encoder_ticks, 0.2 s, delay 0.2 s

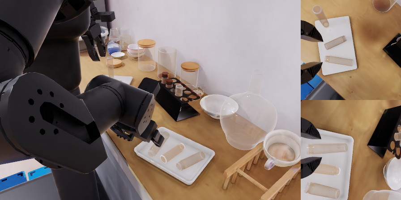R joints 49 -52 5 -141 -36 40 -14, 208 -206 69, 50 28 -82, 50 -87 0, 39. L joints 31 86 15 -149 98 71 34, 215 274 182, 19 -7 -98, -74 -66 -9, 45. Camera -85 -708 580, 42 74 -53, 87 -49 0
2611,1459,2110,441,1634,2500,1886,39,2395,3023,2215,351,3168,2852,2439,45

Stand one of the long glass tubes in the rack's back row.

2613,1447,2121,457,1652,2478,1902,38,2499,3364,2226,359,3007,2685,2223,44
